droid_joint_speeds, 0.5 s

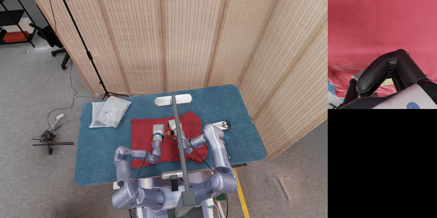R joints 84 -91 14 -92 7 67 -43, 465 -29 97, -4 43 -90, 99 10 1, 47, tips -9 95 128, -20 138 143, -22 84 85, -39 81 76, -54 84 60. L joints -68 -104 -31 -87 5 69 67, 455 17 65, -4 -43 -90, 100 -9 0, 14, tips 2 102 113, 21 122 139, 25 83 89, 39 87 72, 55 88 60. Camera -138 48 1376, 53 -4 -85, -11 -99 -2

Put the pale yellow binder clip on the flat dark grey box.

[-0.04, -0.18, -0.05, 0.20, -0.11, -0.04, 0.06, 0.90, 0.002, 0.007, -0.010, -0.001, -0.017, -0.002, 0.000, 0.000, 0.000, 0.000, 0.000, 0.000, 0.000, 0.000, 0.000, 0.00, 0.00, 0.00, 0.00, 0.00, 0.00, 0.00, 1.00, 0.000, 0.000, 0.000, 0.000, 0.000, 0.000, 0.000, 0.000, 0.000, 0.000, 0.000, 0.000, 0.000, 0.000, 0.000]
